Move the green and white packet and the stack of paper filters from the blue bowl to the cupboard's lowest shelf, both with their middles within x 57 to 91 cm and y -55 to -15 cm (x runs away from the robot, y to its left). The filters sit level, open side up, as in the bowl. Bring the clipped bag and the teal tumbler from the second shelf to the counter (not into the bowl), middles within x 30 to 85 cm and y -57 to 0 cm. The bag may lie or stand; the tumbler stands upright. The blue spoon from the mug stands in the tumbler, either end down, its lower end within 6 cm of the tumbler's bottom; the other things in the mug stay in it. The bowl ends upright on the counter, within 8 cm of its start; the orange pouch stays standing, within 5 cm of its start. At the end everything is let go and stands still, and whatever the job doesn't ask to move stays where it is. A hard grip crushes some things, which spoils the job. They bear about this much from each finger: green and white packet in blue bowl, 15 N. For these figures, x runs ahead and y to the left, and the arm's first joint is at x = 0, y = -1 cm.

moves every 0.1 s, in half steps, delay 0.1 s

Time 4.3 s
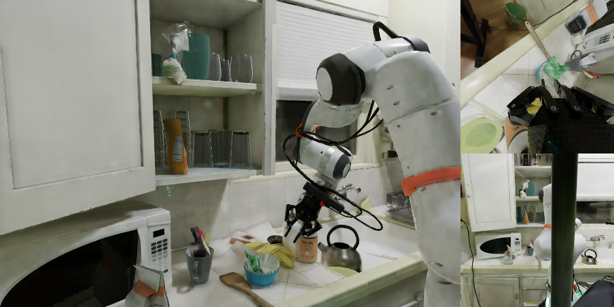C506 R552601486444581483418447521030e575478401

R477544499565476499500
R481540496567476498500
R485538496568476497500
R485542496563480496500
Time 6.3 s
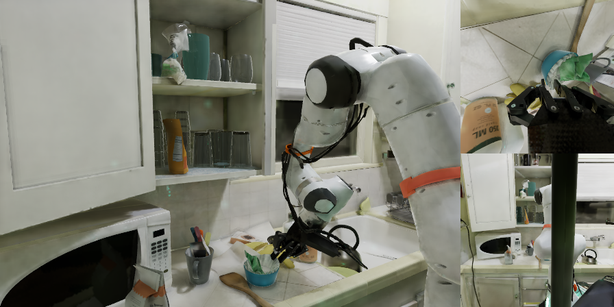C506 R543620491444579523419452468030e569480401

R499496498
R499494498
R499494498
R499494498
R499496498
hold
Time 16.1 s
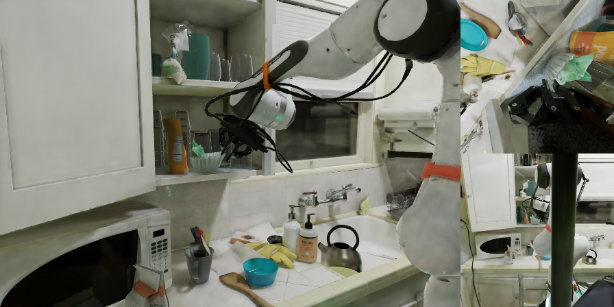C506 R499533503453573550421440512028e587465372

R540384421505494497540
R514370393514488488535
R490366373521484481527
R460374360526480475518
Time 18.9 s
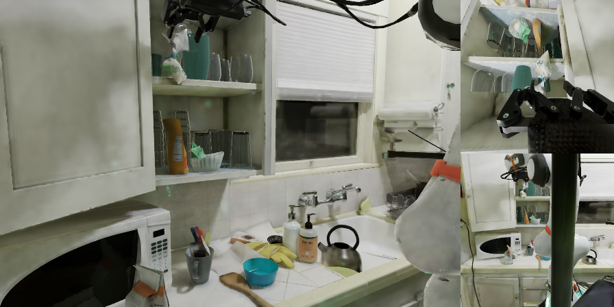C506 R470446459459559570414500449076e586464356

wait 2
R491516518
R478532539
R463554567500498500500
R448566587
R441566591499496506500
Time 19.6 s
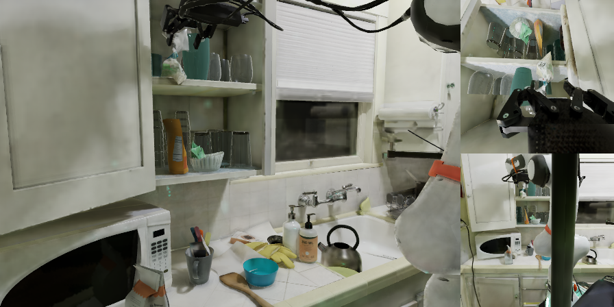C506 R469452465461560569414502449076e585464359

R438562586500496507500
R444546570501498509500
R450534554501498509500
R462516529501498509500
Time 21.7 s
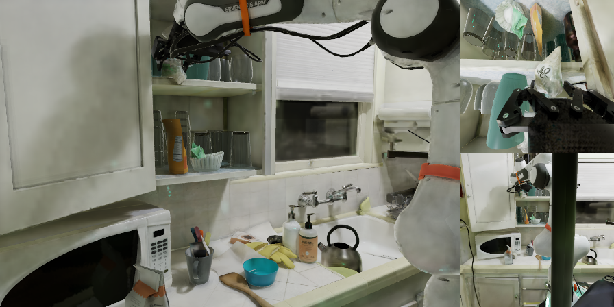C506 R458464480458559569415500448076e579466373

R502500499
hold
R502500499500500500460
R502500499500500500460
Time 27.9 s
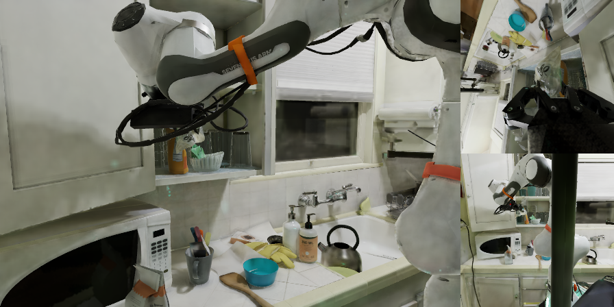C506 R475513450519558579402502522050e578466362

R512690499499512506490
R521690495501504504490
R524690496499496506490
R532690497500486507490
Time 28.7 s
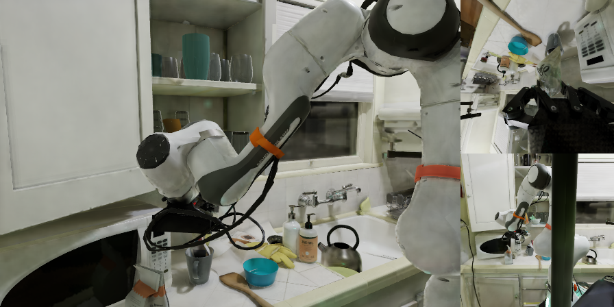C506 R486573452515557581401502516050e573469376

R558690489495470506490
R553684488492472506490
R544682487492476506490
R529664485489482505490
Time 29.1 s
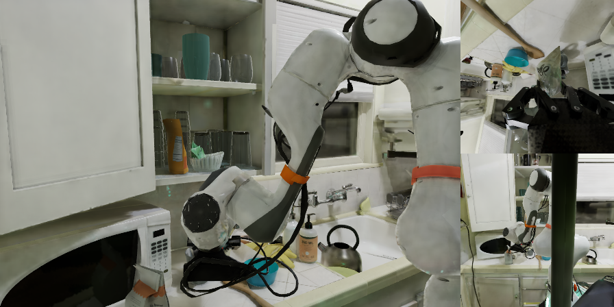C506 R495596452503555583400502503050e571471383

R513648484489488505490
R501626484492494506490
R495606489493498505490
R490594492
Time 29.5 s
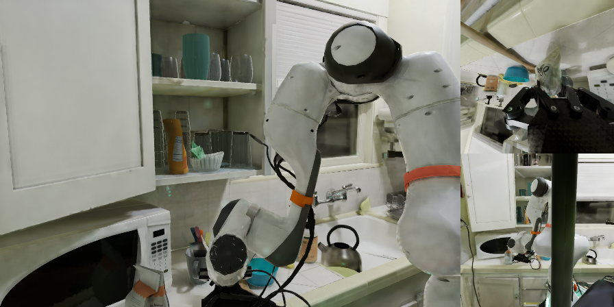C506 R500616451497558582400502495050e566478395

R487586495
R488564496
R491544497e482534534
R492526496e490522521
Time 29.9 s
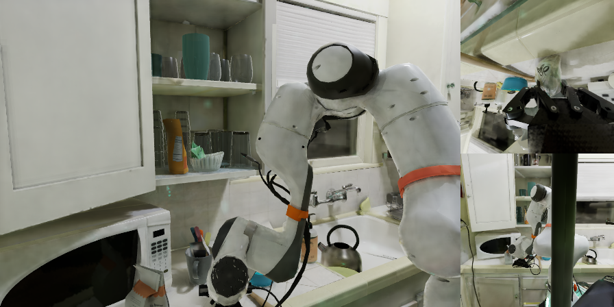C506 R499626451496558581400501494050e561485402

R493514497
R495510496
R497508495
R498510494
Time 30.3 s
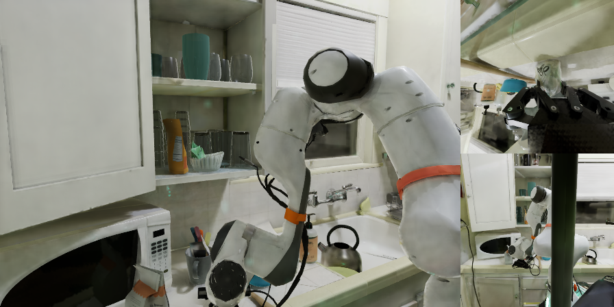C506 R498628451496558581400501495050e560486403

R498508494
R499508496
R502508496
R502508496
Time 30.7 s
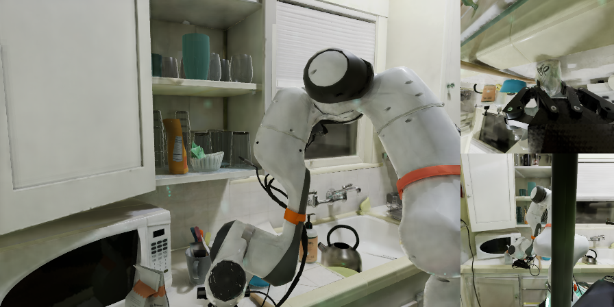C506 R498628451496558581400500495050e560486404

R502508496
R502508496
R502508496
R502508496
R502508496
R501506494500500500518
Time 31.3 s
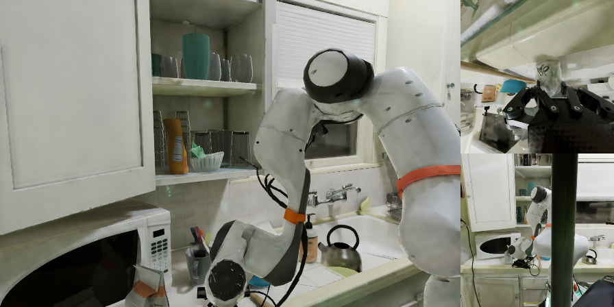C506 R498628451496559581400500495050e560487404

R503506493500500500518
R503488469500500500518
R504468449500500500512
R499422435
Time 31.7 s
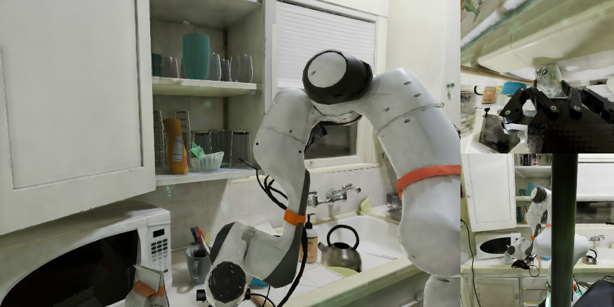C506 R497630447495560580400499495068e560486403

R499382428506502498500
R487330456511504498500
R477298484514502495500
R471280510515502494500
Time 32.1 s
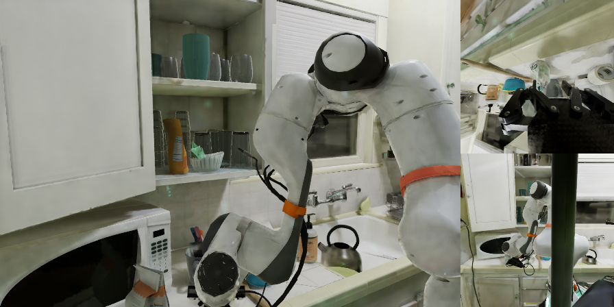C506 R492615438496560580400497497068e564479393

R467276523515502494500
R467278525514502495500
R465282524512502496500
R472284519511500498500
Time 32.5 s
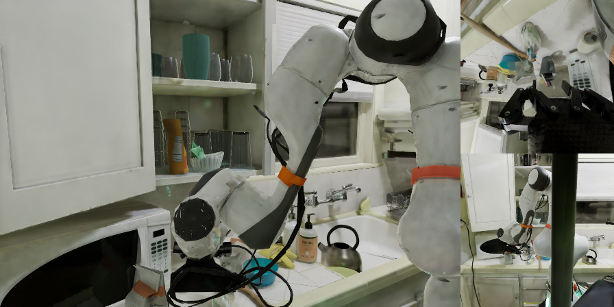C506 R485589442498555583400498499068e571470377

R478284518509498496500
R490282517509494496500
R500280517508492497500
R514280517507490500500
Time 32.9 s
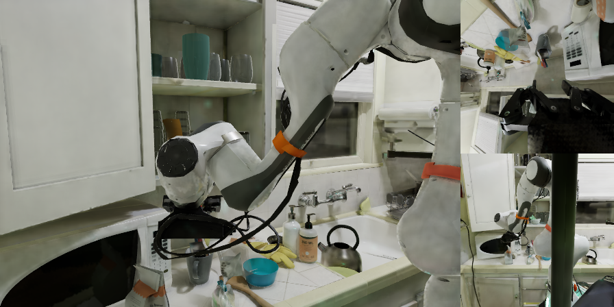C506 R479557446498552585400499498068e580465359

R523278516507488500500
R531280510507486500500
R537282504504484499500
R542286500503484501500
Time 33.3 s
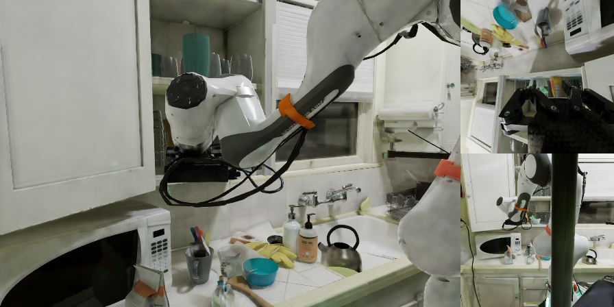C506 R482527451494549587400500493068e590465346

R543288499503482501500
R543292499503482501500
R540296499501480502500
R539298500500480500500
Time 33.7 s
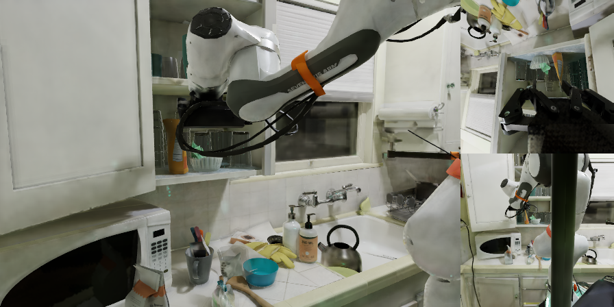C506 R488496455488547587401500486068e599466340

R536300499498480501500
R536302502498480501500
R537304504497482499500
R533310513497482499500
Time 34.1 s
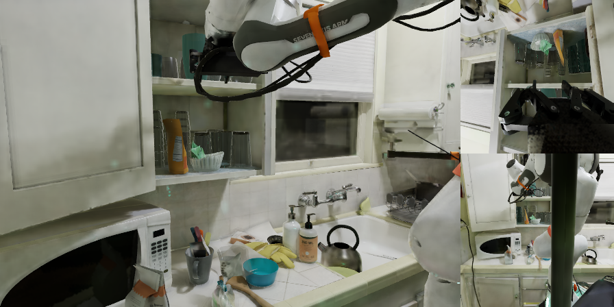C506 R492471458480545587402499478068e604466340

R526314523496482498500e493490543
R511328548494480499500e469486565
R497340570494480499500
R483360595496480498500
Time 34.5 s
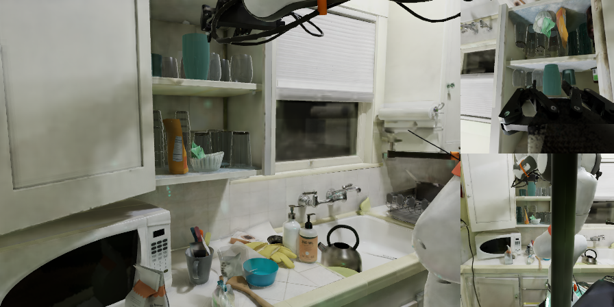C506 R498441465473544586405499470068e602465347

R472376611496480498500
R463404605496482498500
R460422593494482499500
R465444551494486499500
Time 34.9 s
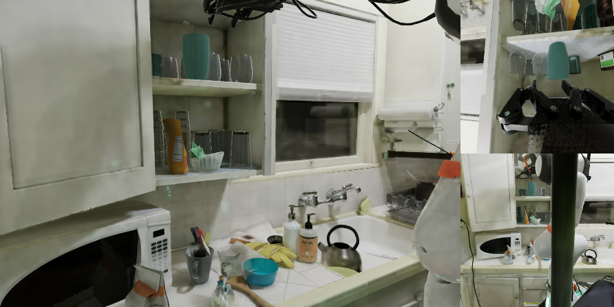C506 R496428483468544584407500465068e593463360

R473458516496488498500
R482466488497490499500
R490472475496492501500
R497476471496492501500
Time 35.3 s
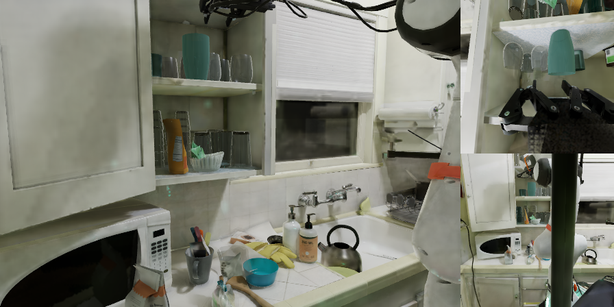C506 R493425489467544584407500463068e588464367

R501478473496494501500
R501482477497494499500
R503490486
R503498493
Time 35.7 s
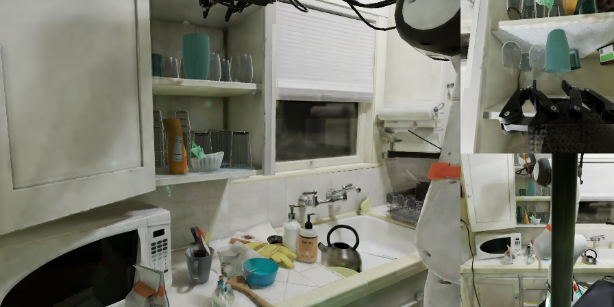C506 R492422486464545582408500460068e588464367

R502504499
R503504501
R503504501
R502504499
R502504499
R502504499
R502504499
hold
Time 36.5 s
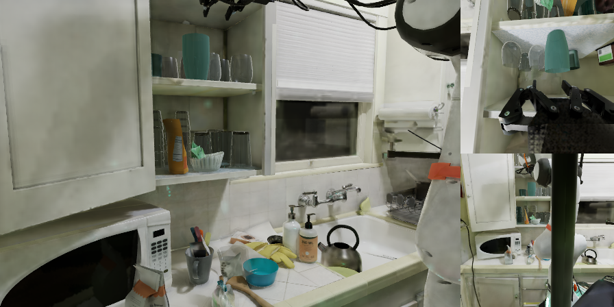C506 R493422486464545582408500460068e588464368

hold
hold
hold
hold
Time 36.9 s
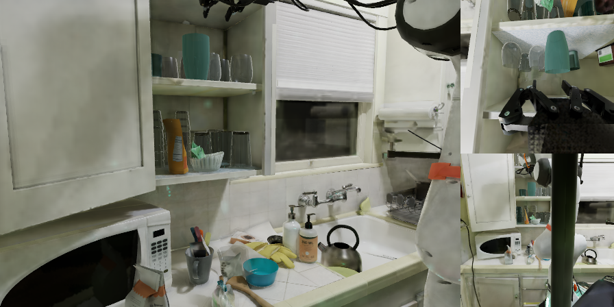C506 R493423486464546581408500460068e588464367

hold
hold
hold
hold
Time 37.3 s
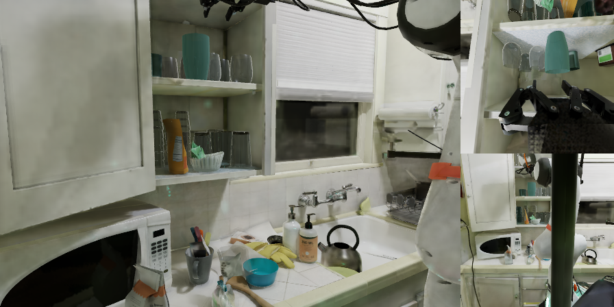C506 R493423485464546581408500460068e588464367

hold
R489506520500500500460
R482516537500500500460
R474522554501500502460
R468526566501500502466
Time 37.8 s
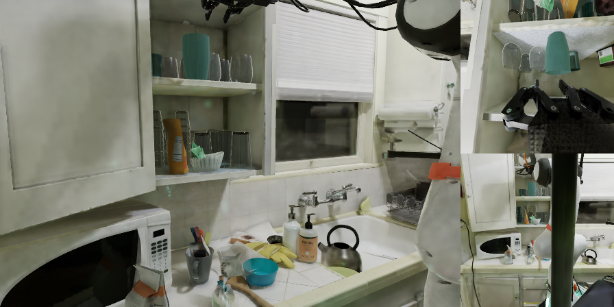C506 R492425487465546581408500460047e587464368

R466526570501500502475
R464522568501500502484
R467518562504500502493
R471516554
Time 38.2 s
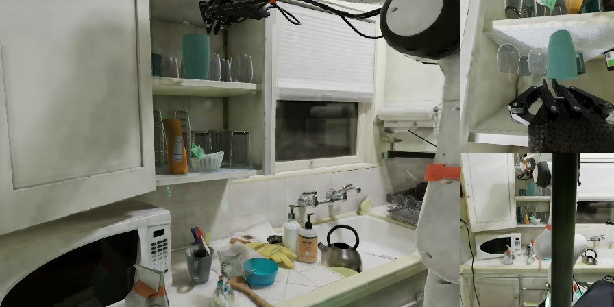C506 R488431496465547581408500460021e584465372

R476516546
R481520540
R486512529
R490506521
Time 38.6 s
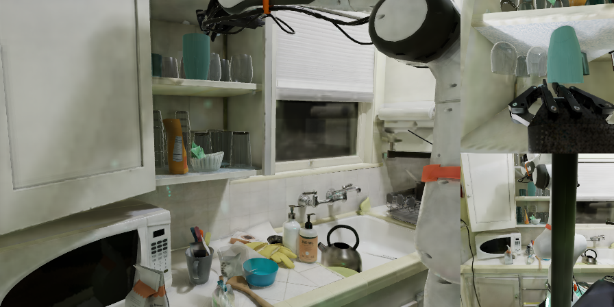C506 R486434500464546581408500460021e582466375

R493502515
R494500512
R494500512
R494500512
R492500510
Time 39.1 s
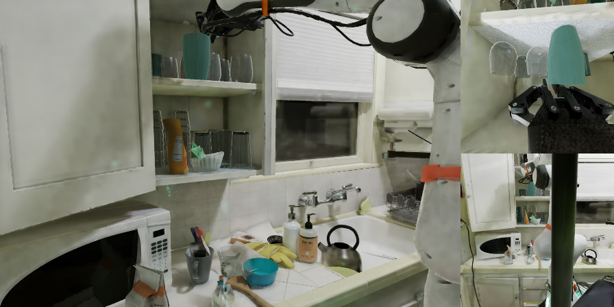C506 R486435501464546581408500460021e582466375

R494498509
R495496506
R497496502
R497496499
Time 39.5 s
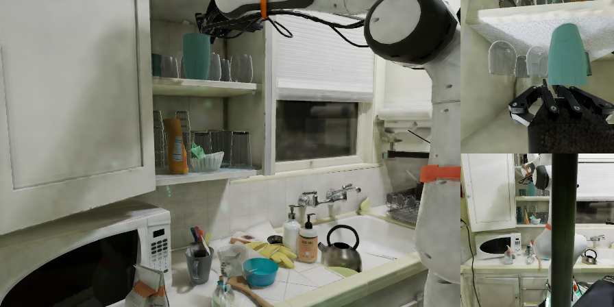C506 R485435502464545582408500460021e581466376

R499496498
R499496498
hold
hold
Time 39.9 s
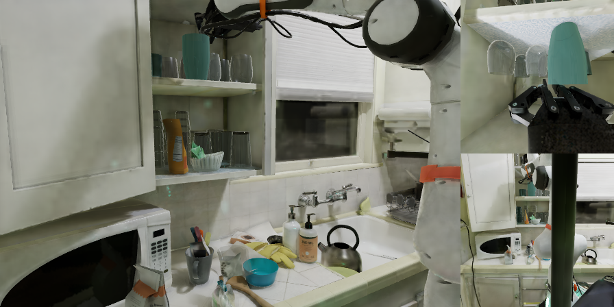C506 R485434502464545582408500460021e581467377

hold
hold
hold
hold
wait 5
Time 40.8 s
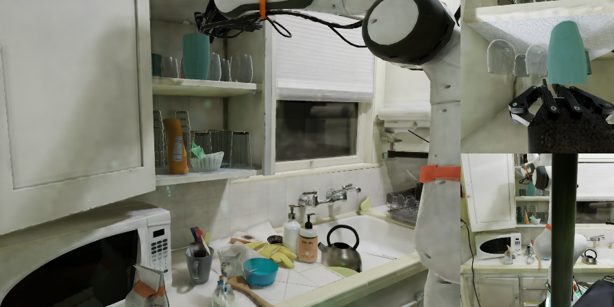C506 R485434502464545582408500460021e581467377

R502502499497500499479
R502500499497500499479
R502500499500500500482
R500500500500500500491
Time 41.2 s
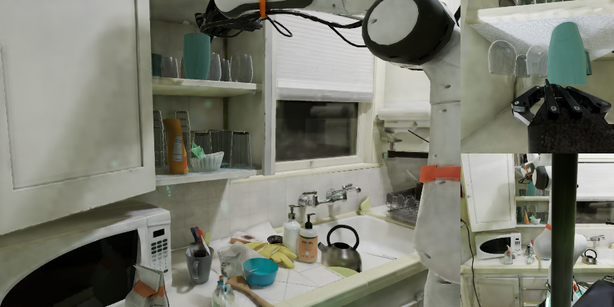C506 R485434502465546582408500460007e581467377

R498500501500498500493
R500500500500498500493
R499500498500498500493
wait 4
R506482484500500500493
R513464469500502500493
R531466428500514500493
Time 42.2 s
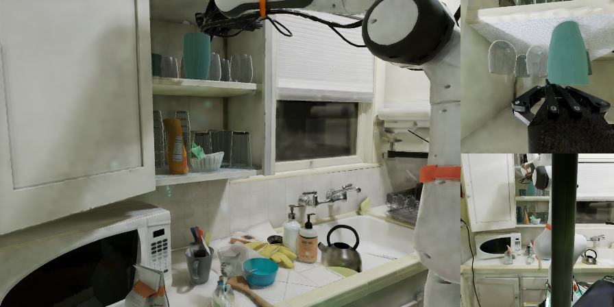C506 R485434502465545582408500460007e581466376

R548474389500528500493
R562488360500538500493
R569502343500544500493
R569532339500546500493
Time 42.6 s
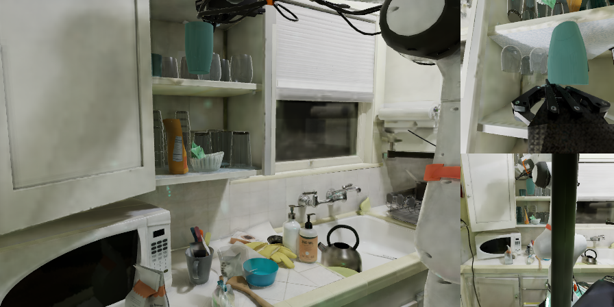C506 R490429489475546585404500472007e584465370

R566554343501546502493
R539604369503540501493
R516642392504532499493
R498670416504528499493
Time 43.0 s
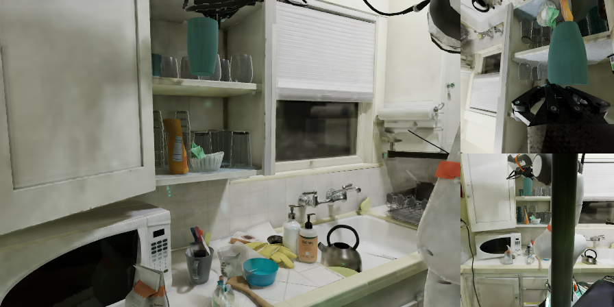C506 R494439464493548588400500493007e591464357

R490682429507524500493
R488682433507522500493
R487678431507520500493
R490674432507518500493
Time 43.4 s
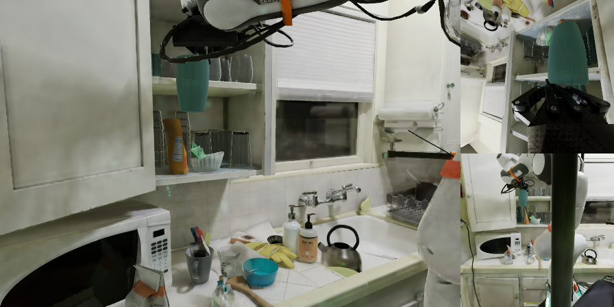C506 R487468454503549587400500503007e593464351

R490670436510516500493
R493670444510512500493
R492672452510508500493
R493676466508502502493
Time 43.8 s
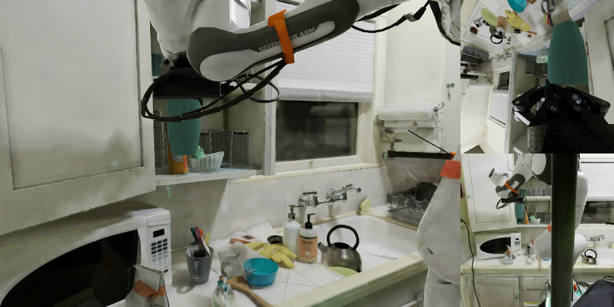C506 R483496444509549587400501509007e592464350

R492678474508498502493
R493682486508490504493
R495684493508484504494
R501686502506478505494
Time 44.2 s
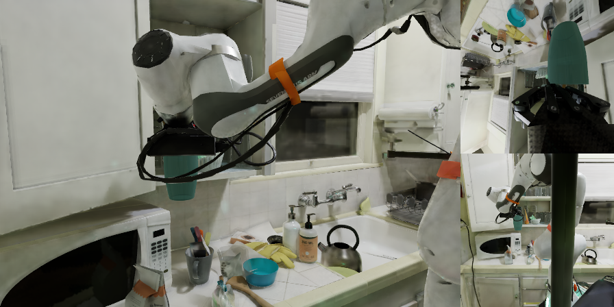C506 R481525441507548588400502508007e589464352

R507688507505474504494
R512688511503472505493
R515688514502472503494
R513684513501474504493
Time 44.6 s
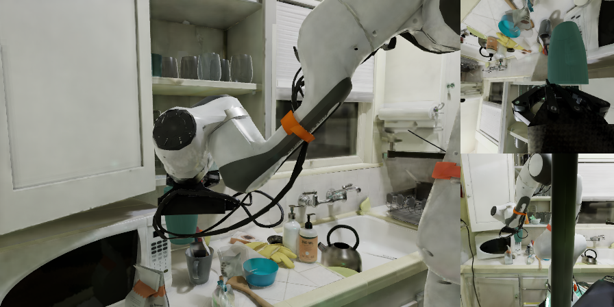C506 R482553443497545589400502495007e583465358

R511680509499478503493
R505670504498484504493
R500664500496488505493
R497644499498492504494
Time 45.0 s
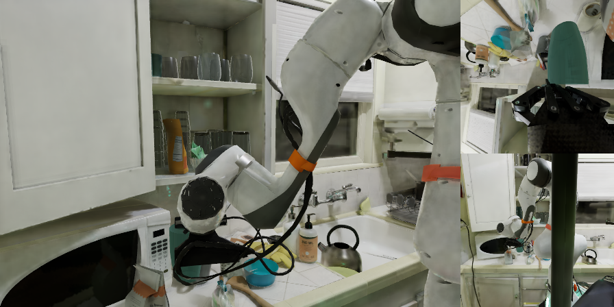C506 R483576444490545589401501488007e576467367

R499628498
R497602499
R493582500
R490550500
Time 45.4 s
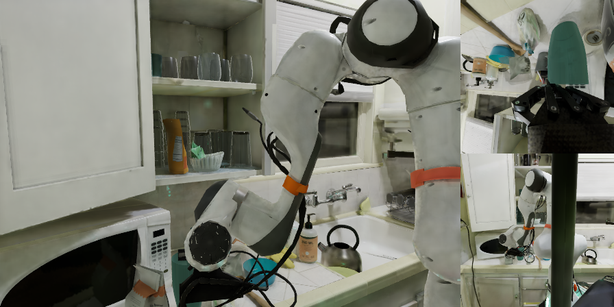C506 R484597444488547588401501486007e566472379

R490524500
R492506498
R492500496
R497500495
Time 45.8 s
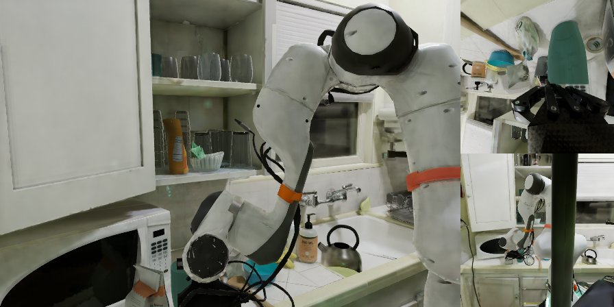C506 R483600444489547588401501487007e563474382

R499500496
R502500496
R505500497
R506500498
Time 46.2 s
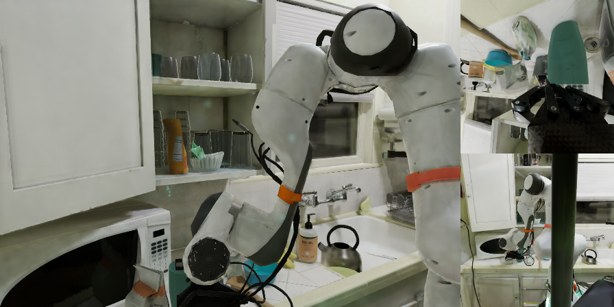C506 R482600444487546588401500485007e562474382

R506500498
R506500498
R506500498
R506500498
R506500498
R506500498
R504500499
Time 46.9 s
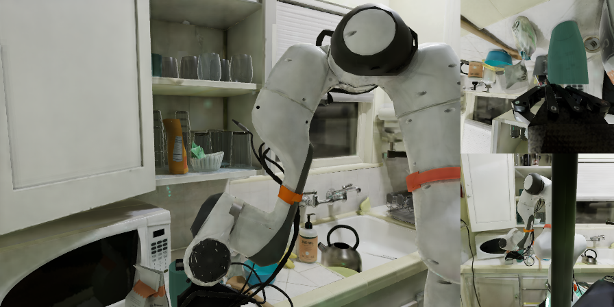C506 R483600444486545588401499485007e562474382

hold
hold
hold
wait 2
R500498500499500498526
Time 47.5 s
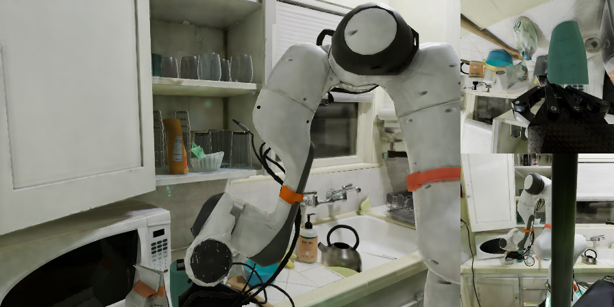C506 R483600444486545588401500485007e562474382

R500496500499500498526
R500472500499500498525
R498446501498500501516
R502414506498500501508
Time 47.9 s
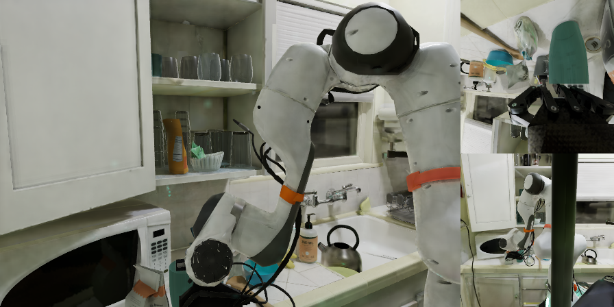C506 R483599444486545588401500485029e563474381

R505392511
R514388520
R520394525
R520428518
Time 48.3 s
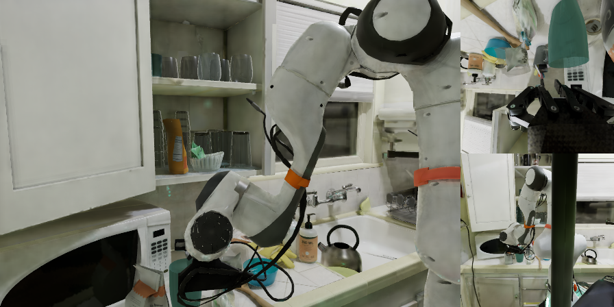C506 R483586446486544589401499485033e570469374

R516460509
R510486500
R503498498
R499502498495502496500
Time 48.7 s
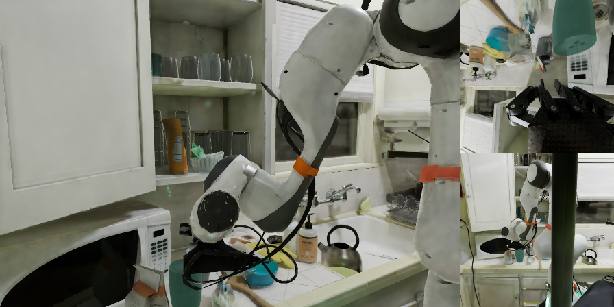C506 R485579448486544589401499484033e576467369

hold
R496496501
R492494503
R492496503
